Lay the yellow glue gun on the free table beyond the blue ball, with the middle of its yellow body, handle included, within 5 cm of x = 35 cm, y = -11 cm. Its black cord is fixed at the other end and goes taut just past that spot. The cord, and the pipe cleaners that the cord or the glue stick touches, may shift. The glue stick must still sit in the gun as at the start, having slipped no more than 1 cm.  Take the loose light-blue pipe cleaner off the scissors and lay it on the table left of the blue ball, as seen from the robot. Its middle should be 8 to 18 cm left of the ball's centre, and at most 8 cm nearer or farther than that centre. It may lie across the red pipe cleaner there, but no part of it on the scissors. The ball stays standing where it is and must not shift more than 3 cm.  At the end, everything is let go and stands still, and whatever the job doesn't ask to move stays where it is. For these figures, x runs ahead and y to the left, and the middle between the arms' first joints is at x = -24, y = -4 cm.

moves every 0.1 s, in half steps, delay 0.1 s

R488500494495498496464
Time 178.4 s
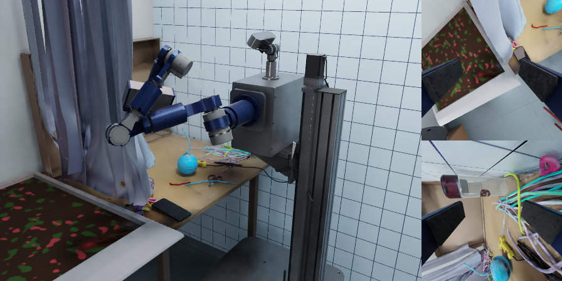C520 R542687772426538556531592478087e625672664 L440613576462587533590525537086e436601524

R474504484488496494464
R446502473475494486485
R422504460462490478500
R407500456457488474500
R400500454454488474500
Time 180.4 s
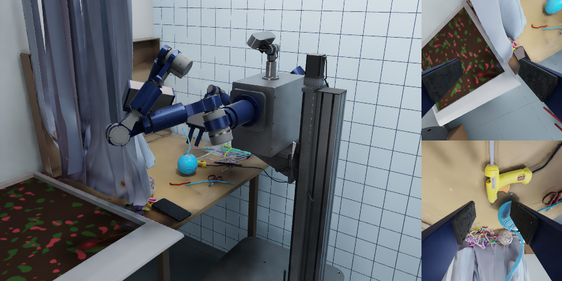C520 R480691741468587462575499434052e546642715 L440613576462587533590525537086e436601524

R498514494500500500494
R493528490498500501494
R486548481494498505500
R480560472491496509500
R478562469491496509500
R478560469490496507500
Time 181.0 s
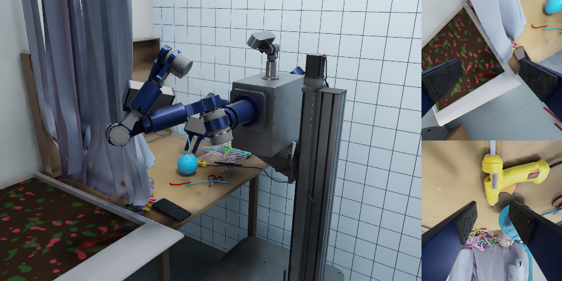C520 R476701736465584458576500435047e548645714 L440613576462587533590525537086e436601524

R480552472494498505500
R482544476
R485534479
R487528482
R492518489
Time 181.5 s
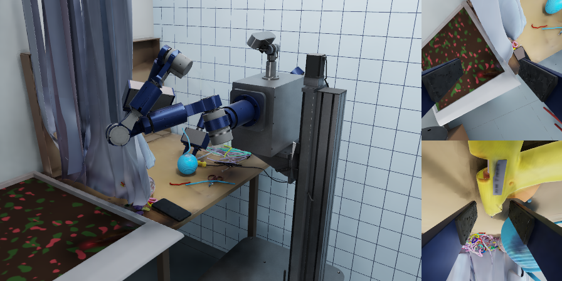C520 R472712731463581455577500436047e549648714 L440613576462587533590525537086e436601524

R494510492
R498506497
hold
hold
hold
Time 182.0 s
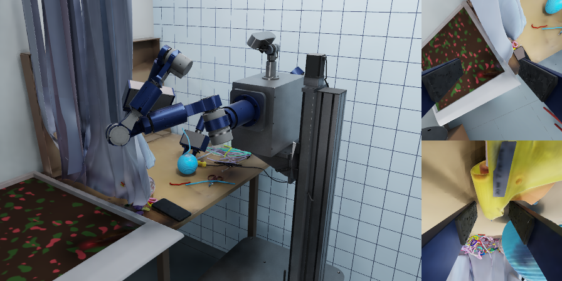C520 R470715729463581455577500436047e549648714 L440613576462587533590525537086e436601524

R499500498500498500460
R499500498500498500460
R500498500500500500472
R502500499500500500471
R501500502500500500471
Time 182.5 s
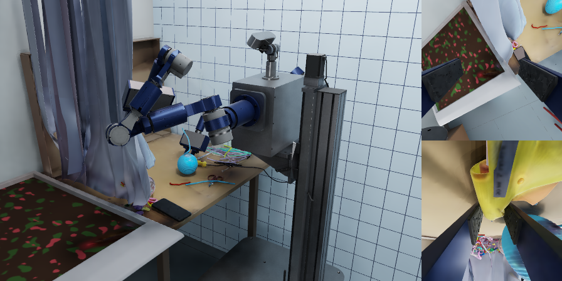C520 R470716729463581455577500436030e549648714 L440613576462587533590525537086e436601524

R500494500
R497488500497500500490
R496486501490502497490
R492484503489504495490
R494490505494502499490
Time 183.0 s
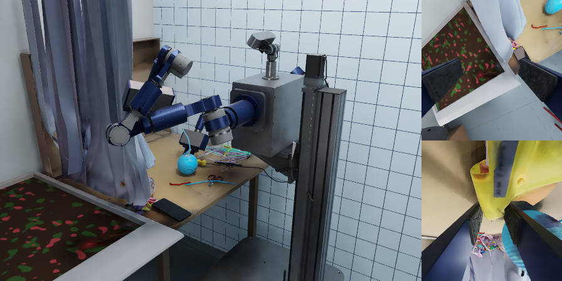C520 R469714729464580452577497436030e549646716 L440613576462587533590525537086e436601524

R498496501
hold
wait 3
R496496501498504497490
R492492503495506496490
R477488509492510496490
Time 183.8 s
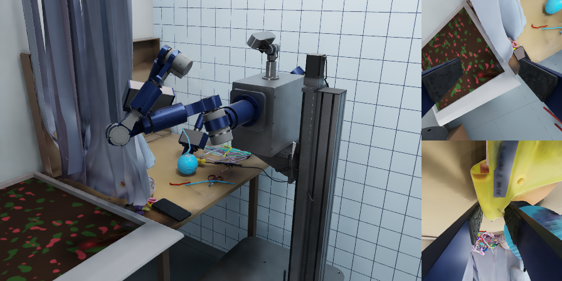C520 R469712729464579450576494435030e548644719 L440613576462587533590525537086e436601524

R465486516490514497490
R457486519494518499490
R455492520498520501490
R452496520500520503490
R452498520501520502490
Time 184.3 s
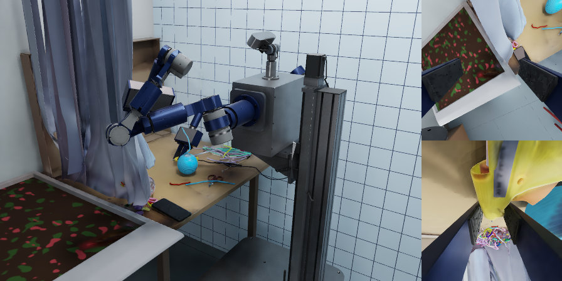C520 R459710733457577452565489425030e546639725 L440613576462587533590525537086e436601524

R455500520504520502490
R455504520508520504490
R463512514511516502490
R471516511513512501490
R483520507512508499490
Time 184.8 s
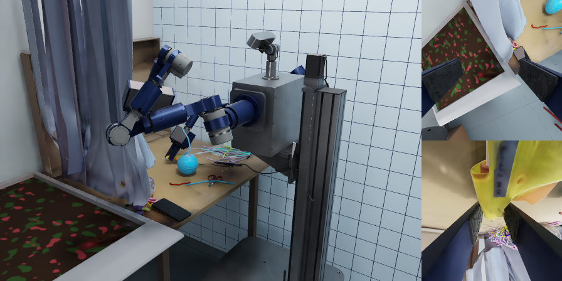C520 R447711739448578466551496414030e545637724 L440613576462587533590525537086e436601524

R492522503509504496490
R497518500505502496490
R498510501503500498490
R500504500
R500500500
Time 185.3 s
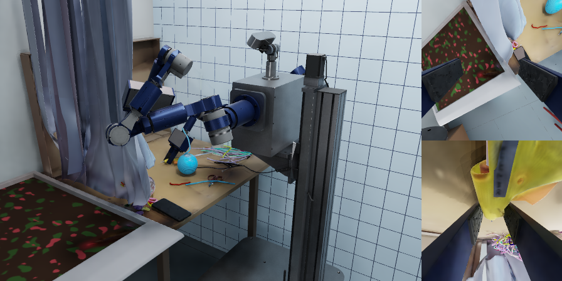C520 R446715739449581471549500413030e545636724 L440613576462587533590525537086e436601524

hold
hold
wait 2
R500500500500500500516
R501500502500500500516
R507490503500500500510
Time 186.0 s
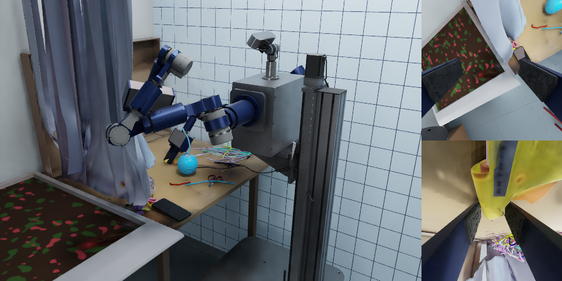C520 R446715739449581472549500413041e545637723 L440613576462587533590525537086e436601524

R512480506
R529460516
R545444524
R559434527508482504500
R570430526517466507500
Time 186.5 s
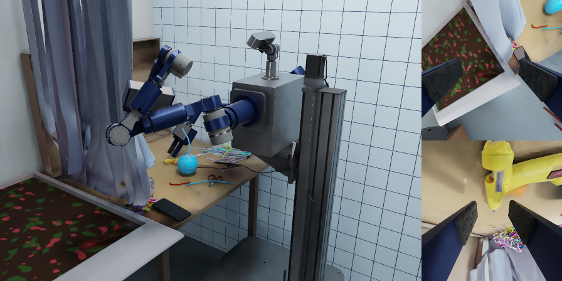C520 R453705744449581472550501414046e545640718 L440613576462587533590525537086e436601524

R570440518524454510500
R566452509528442512500
R563462499531440512500
R561468493534440513500
R558476481531438512500
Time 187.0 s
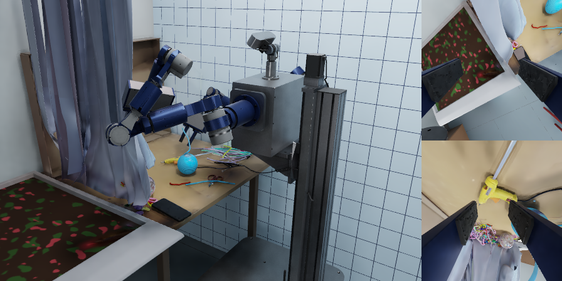C520 R469692747455584469580524445046e548645718 L440613576462587533590525537086e436601524

R555478477531438512500
R554482468531438512500
R552486462531440512500
R550490456532440514500
R549492452534438513500
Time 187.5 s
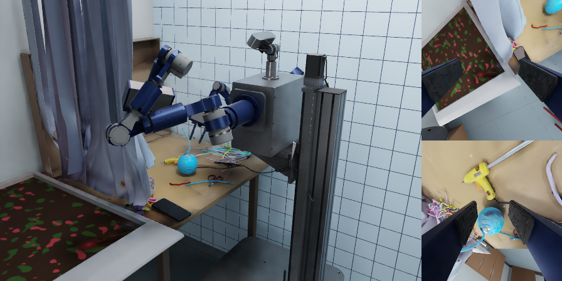C520 R485685738462588471589543514046e556655718 L440613576462587533590525537086e436601524

R547496446533438511500
R545498440531440512500
R542500432531440512500
R540502429531438512500
R536506424531440512500
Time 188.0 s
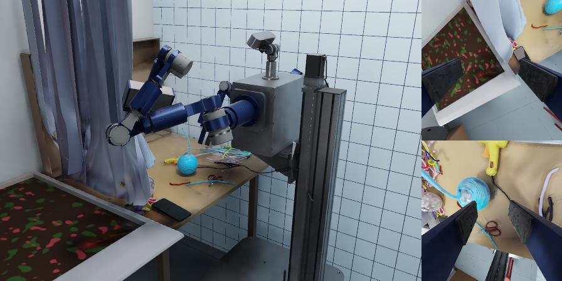C520 R496684722466592479558538572046e566664717 L440613576462587533590525537086e436601524

R535508418531442512500
R527512411530442510500
R521514406530442510500
R510520401528446512500
R502522400525448511500
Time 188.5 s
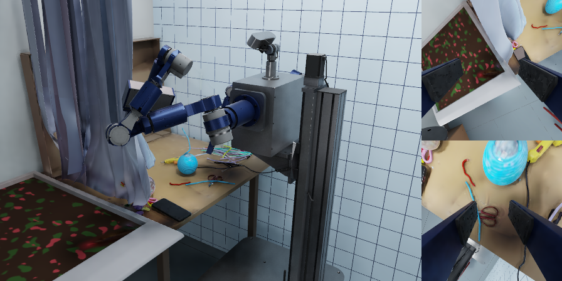C520 R503687699466593487507517598046e573669715 L440613576462587533590525537086e436601524

R492522414520458508500
R485520432516470505500
R484514455511482505500
R489510471505488504500
R496504488503494500500
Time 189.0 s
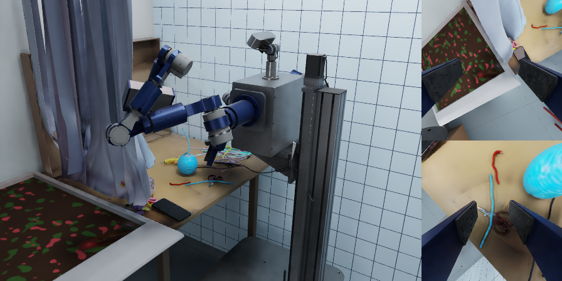C520 R501692680463593490477502597046e574669712 L440613576462587533590525537086e436601524

hold
hold
hold
hold
R496520501500500500480
R490538503498500501480
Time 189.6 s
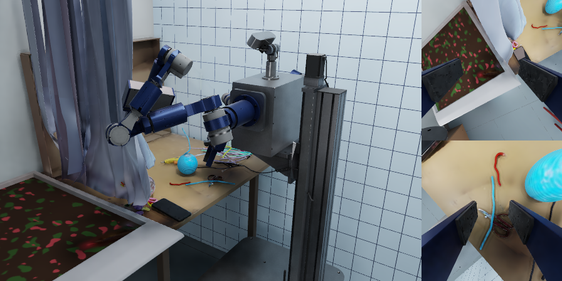C520 R500692679463592490476501597040e574669712 L440613576462587533590525537086e436601524

R483562500500498503492
R476580498499496506500
R478576496
R480566497498498501500
R482550496
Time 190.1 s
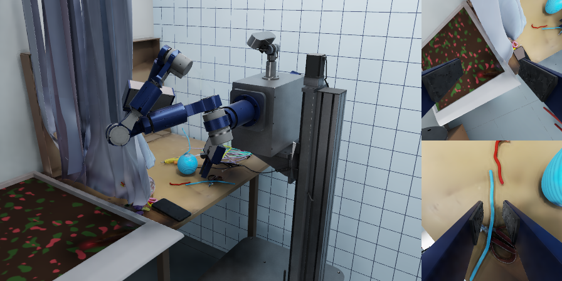C520 R494709679460591489474501597028e581673713 L440613576462587533590525537086e436601524

R485542496
R488526497
R494516499
R497506500
hold
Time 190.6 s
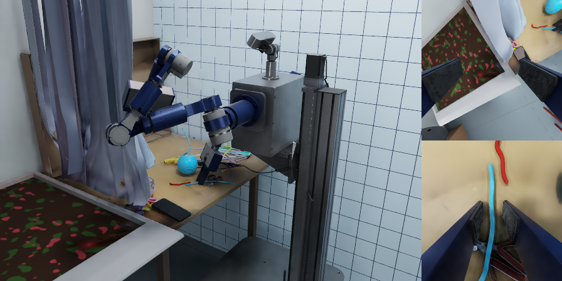C520 R491716678460591488474501596028e583674712 L440613576462587533590525537086e436601524

hold
hold
R500502500502500499473
R502502499502500499473
R503502498500500500494
hold
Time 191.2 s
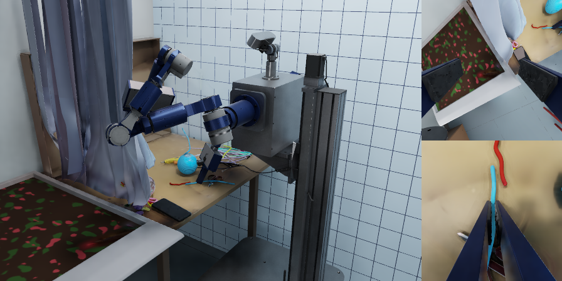C520 R490716679460591489473500596004e582674712 L440613576462587533590525537086e436601524

hold
hold
R500496500
R498492501503500500497
R493484500
R488478497
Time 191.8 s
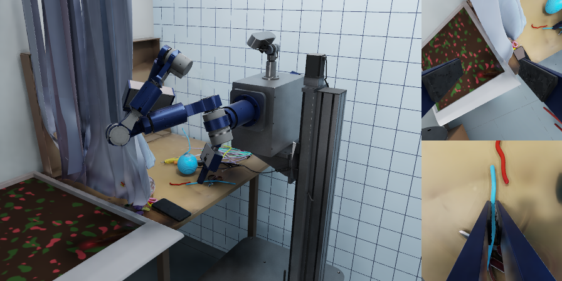C520 R491716678460591489473500596004e582674711 L440613576462587533590525537086e436601524

R482476496
R478478496
R486488498
R496496501
hold
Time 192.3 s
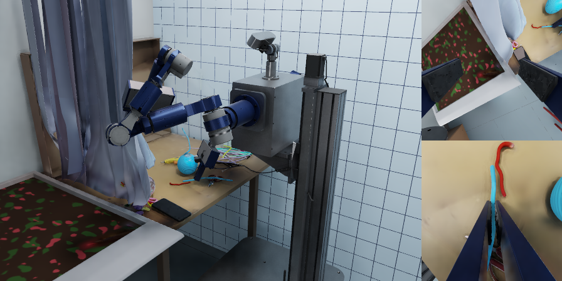C520 R487712677460591489473499596004e578672710 L440613576462587533590525537086e436601524

hold
R484494502498502501497
R469488505
R441484508498508501497
R419486511500514500497
R409486511500522500497
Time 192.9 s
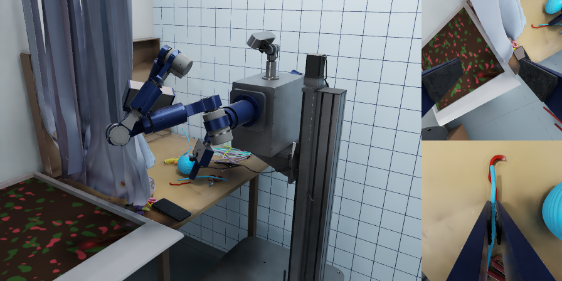C520 R479710679460591490477500597004e571668708 L440613576462587533590525537086e436601524

R407486508500526500497
R409492507501528502497
R409496507500528503497
R420506506498522501497
R432512505500516500497
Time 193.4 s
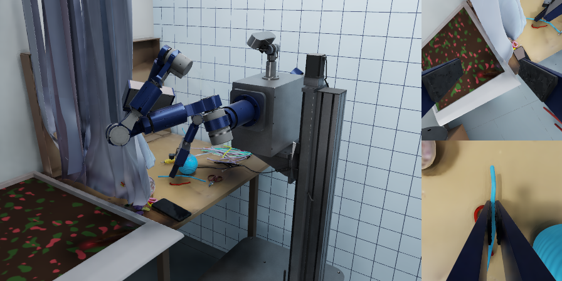C520 R455710681459591500502501600004e555653700 L440613576462587533590525537086e436601524

R449518505501508502497
R462522503
R481520504
R490510503
R496506501
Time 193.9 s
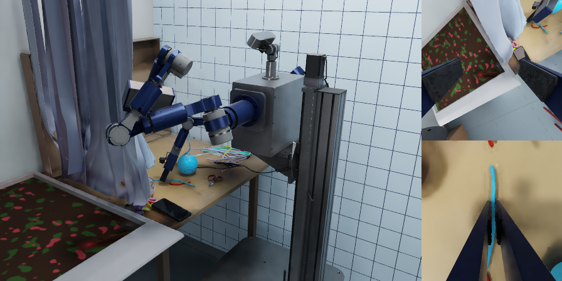C520 R446715682459591502507501600004e547641697 L440613576462587533590525537086e436601524

hold
hold
hold
R498498501500502500519
R498498501500502500519
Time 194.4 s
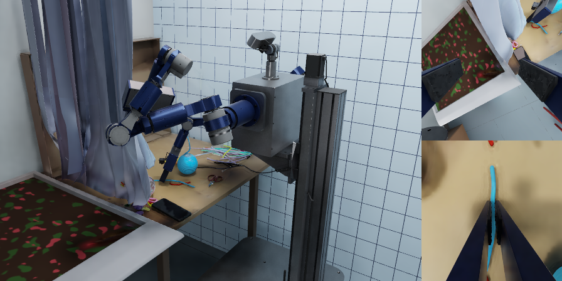C520 R445716682459591502507501600009e547641697 L440613576462587533590525537086e436601524

R503488500500500500508
R508480501
R520458500
R530438498
R535424497
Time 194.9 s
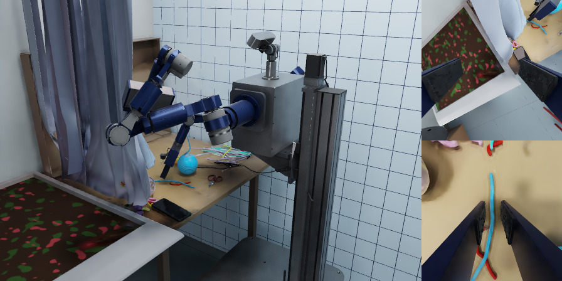C520 R448708683458591503508501600022e549644697 L440613576462587533590525537086e436601524

R538418497
R528438497
R517462500
R508484501
R503496500
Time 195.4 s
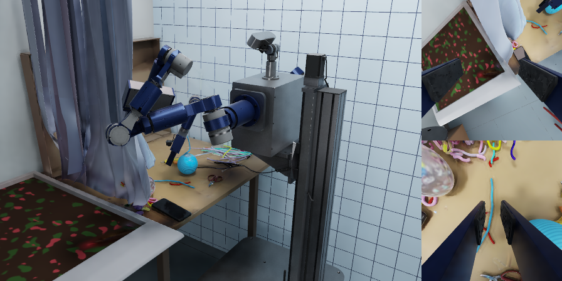C520 R454693682458591503508501600022e551647698 L440613576462587533590525537086e436601524

hold
hold
hold
hold
hold
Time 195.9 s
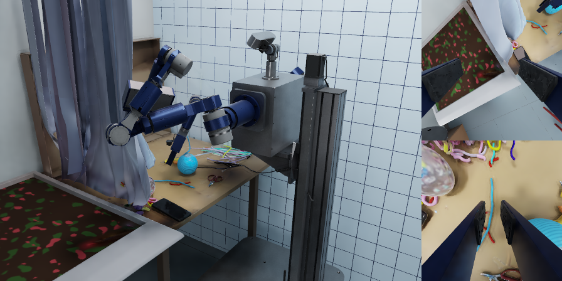C520 R455692682458591503508501600022e551647698 L440613576462587533590525537086e436601524

hold
hold
hold
hold
hold
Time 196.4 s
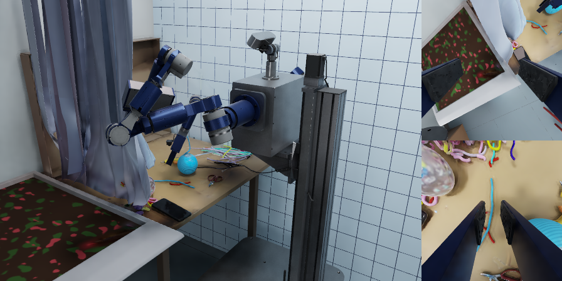C520 R455692682458591503508501600022e551647698 L440613576462587533590525537086e436601524

hold
hold
hold
hold
hold
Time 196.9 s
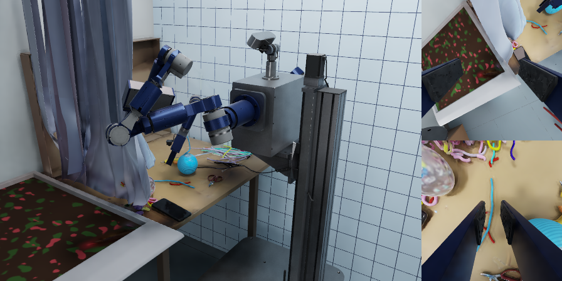C520 R455692682458591503508501600022e551647698 L440613576462587533590525537086e436601524

done
